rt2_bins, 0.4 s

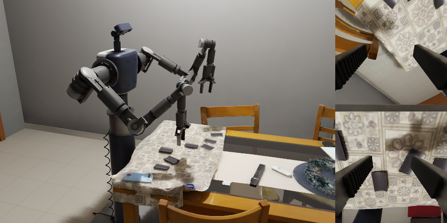R 477 -166 107, 0 1 -100, -1 -100 -1, 64. L 498 315 270, -9 -8 -99, -54 -83 12, 75. Camera 950 -1673 869, -32 88 -34, 94 35 0

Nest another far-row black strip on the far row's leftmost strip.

0 128 128 128 128 128 128 32 178 31 28 135 132 189 0
